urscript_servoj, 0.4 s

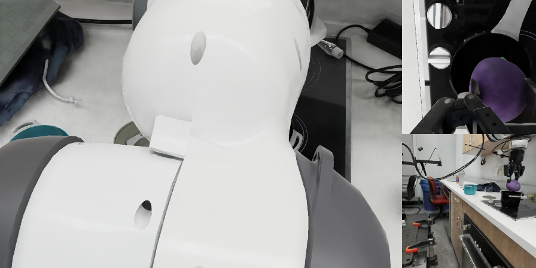R joints -7 21 5 -96 -3 118 87, 663 -32 142, 2 -1 -100, 100 4 2, 50. Camera 70 -61 755, 63 14 -76, 18 -98 -3
servoj([-0.1247, 0.3678, 0.0894, -1.6687, -0.0482, 2.0559, 1.5246])
rq_move(109)

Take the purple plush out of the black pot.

servoj([-0.0800, 0.2105, 0.1390, -1.8115, -0.0376, 2.0242, 1.4443])
rq_move(225)
